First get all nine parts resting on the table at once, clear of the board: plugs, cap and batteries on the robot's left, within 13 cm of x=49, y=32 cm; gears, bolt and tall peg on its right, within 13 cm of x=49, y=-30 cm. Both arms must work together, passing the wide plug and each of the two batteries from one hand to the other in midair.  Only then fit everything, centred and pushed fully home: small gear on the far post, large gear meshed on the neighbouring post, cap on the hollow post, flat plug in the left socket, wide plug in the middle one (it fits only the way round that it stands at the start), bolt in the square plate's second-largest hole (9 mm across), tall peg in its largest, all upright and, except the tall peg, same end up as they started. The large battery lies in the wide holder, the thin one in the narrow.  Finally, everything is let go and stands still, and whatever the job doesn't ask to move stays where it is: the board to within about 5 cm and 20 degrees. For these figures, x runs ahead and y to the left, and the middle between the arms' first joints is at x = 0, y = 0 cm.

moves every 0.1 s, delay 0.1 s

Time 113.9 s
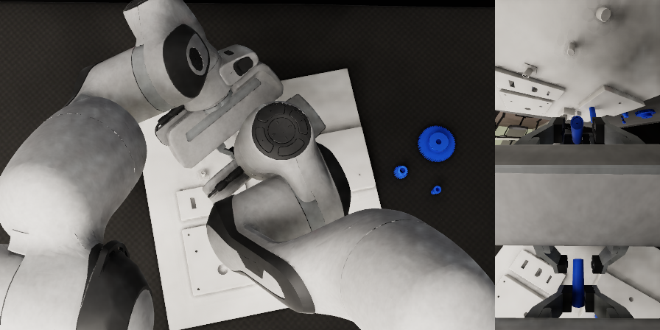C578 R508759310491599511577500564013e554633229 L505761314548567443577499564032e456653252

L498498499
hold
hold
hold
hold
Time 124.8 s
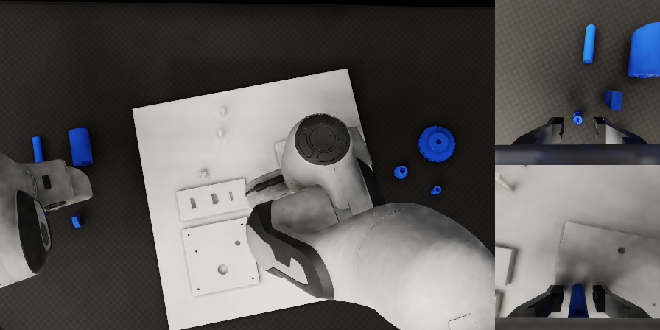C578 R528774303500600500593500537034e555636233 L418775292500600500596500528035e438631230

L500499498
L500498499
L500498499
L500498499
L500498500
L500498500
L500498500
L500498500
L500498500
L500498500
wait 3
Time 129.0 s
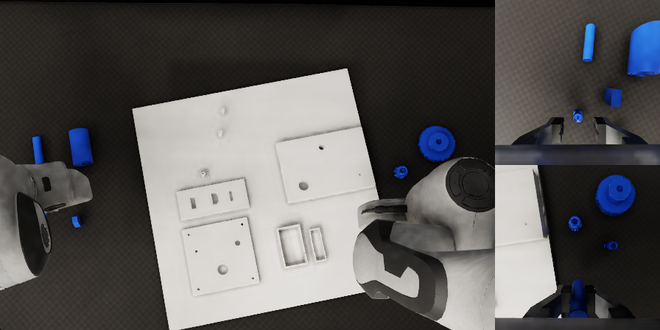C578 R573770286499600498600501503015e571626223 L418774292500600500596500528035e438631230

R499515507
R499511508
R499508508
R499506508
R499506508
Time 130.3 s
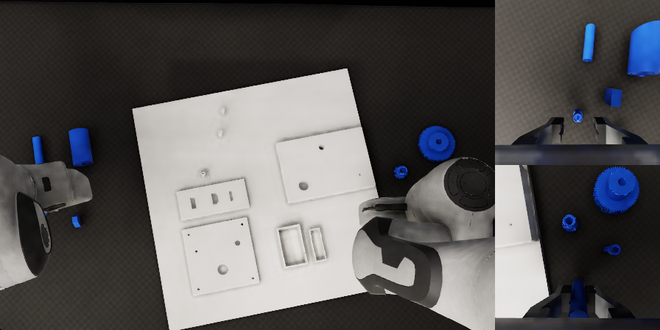C578 R573774287500600499600500502015e571628228 L418774292500600500596500528035e438631230

R500504503
R500502503
R500502503
R501501502
hold
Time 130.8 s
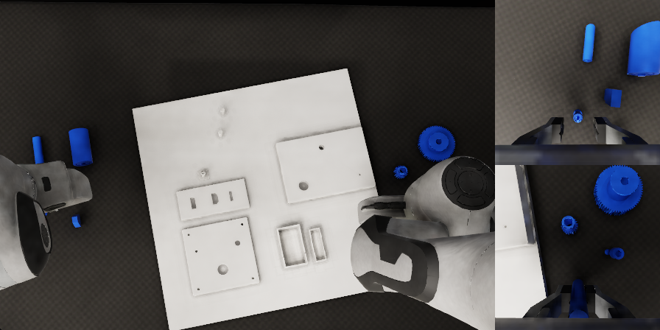C578 R573776288500600499600500502015e570630229 L418774292500600500596500528035e438631230

hold
hold
hold
R501500500500500500521
R501500500500500500521
R500500500500500500519
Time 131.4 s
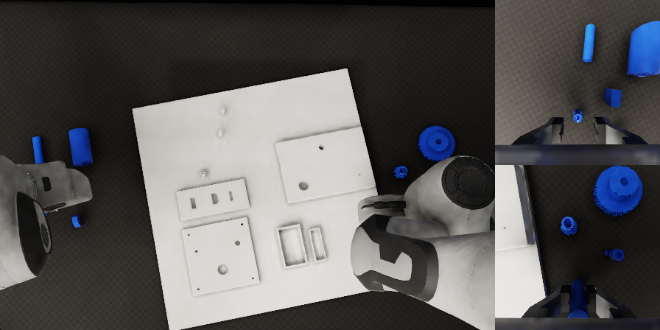C578 R574776289500600499600500502026e570630229 L418774292500600500596500528035e438631230

hold
R500492496
R500485493
R499468499
R498452505
R495459526500498500500
R492471544
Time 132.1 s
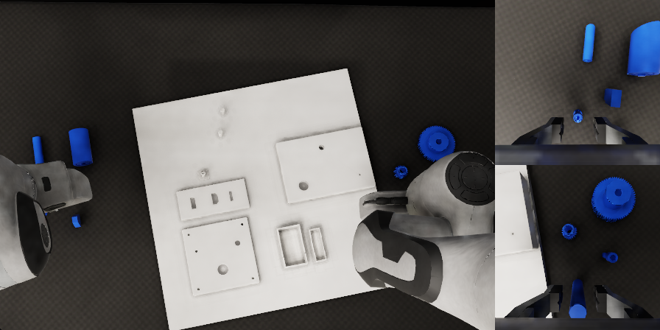C578 R573771291500600500600500501036e571629228 L418774292500600500596500528035e438631230

R492492547500497499500
R494511543498497498500
R496523530497497498500
R497528520497498498500
R498521511497498498500
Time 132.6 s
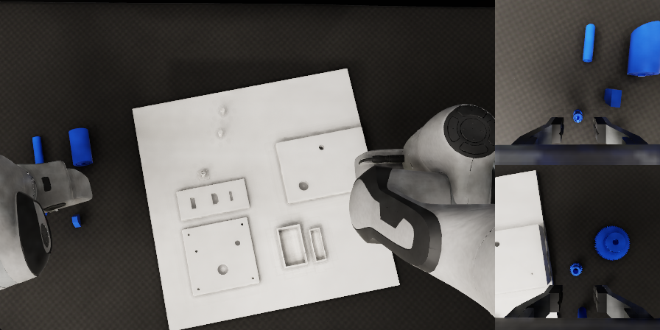C578 R571769306498600502600501503036e570630230 L418774292500600500596500528035e438631230

R499511507
R500502504
R499497503
R499496502
R499497501
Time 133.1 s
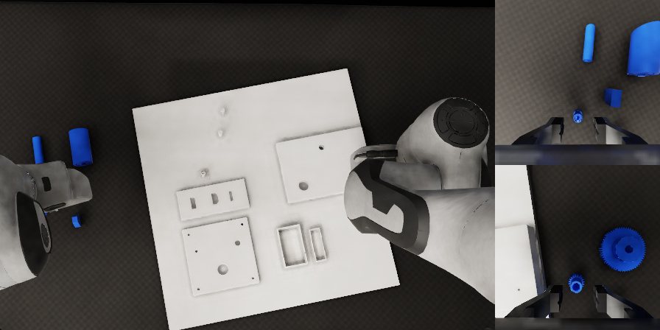C578 R571774308499600500600501503036e569635236 L418774292500600500596500528035e438631230

R499497501
R499498501
R499498501
R499499501
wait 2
R499500500
R499501501
R499500500
R499500500
hold
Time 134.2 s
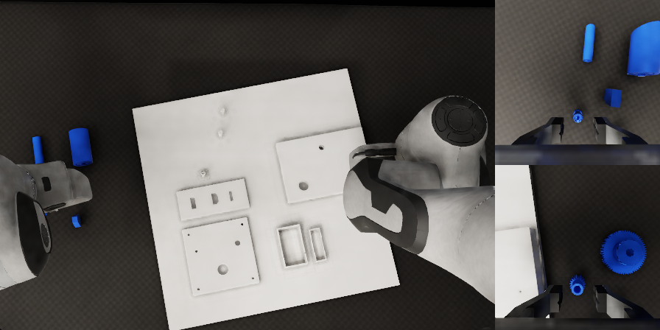C578 R570774309499600501600501504036e569635236 L418774292500600500596500528035e438631230

hold
hold
hold
hold
hold
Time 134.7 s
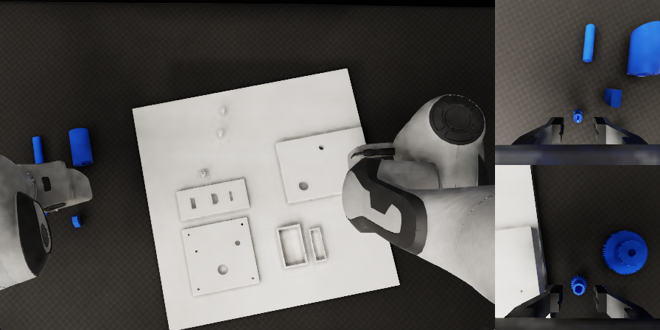C578 R570774309500600500600500505036e569635236 L418774292500600500596500528035e438631230

hold
hold
hold
hold
hold
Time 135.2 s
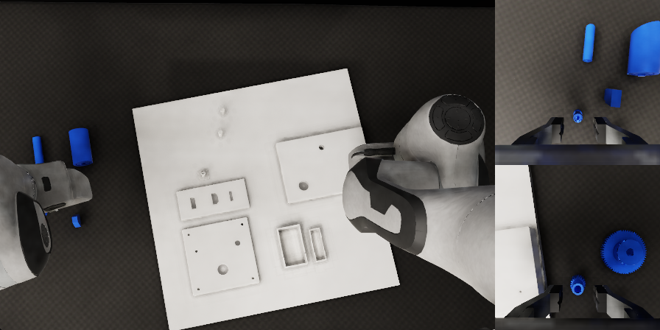C578 R570774309500600500600500504036e569635236 L418774292500600500596500528035e438631230

R500503499 L500505499
R500506498 L500511498
R500508497 L500514497
R500509497 L500517497
R500508499 L499515499
R499506500 L499512501
R499504502 L499509503
R499503503 L499506504
